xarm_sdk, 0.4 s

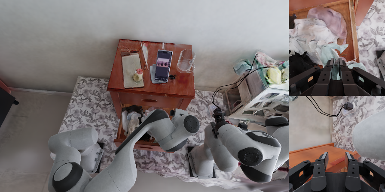R 115 -348 338, 66 -4 -75, -74 4 -67, 35. L 85 -124 233, 22 11 -97, -18 -97 -15, 9. Camera -192 24 1133, 48 0 -88, 4 -100 2
right.set_servo_cartesian([114.5, -348.2, 338.0, -138.2, -0.2, -93.5])
right.set_gripper_position(353)
left.set_servo_cartesian([85.1, -124.5, 233.1, -171.0, -11.2, -12.0])
left.set_gripper_position(94)

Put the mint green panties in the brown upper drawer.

right.set_servo_cartesian([114.5, -348.5, 338.3, -138.2, -0.2, -93.6])
right.set_gripper_position(354)
left.set_servo_cartesian([74.8, -120.2, 221.4, -171.1, -11.8, -11.7])
left.set_gripper_position(2)
